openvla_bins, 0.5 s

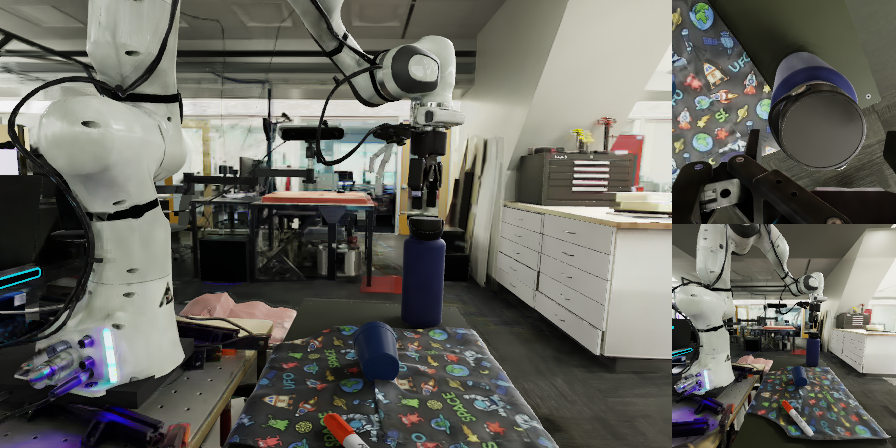R 192 -33 831, -4 99 12, 52 -8 85, 88. Camera 318, 2 -99 -12

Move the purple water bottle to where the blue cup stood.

128 141 130 128 128 127 255
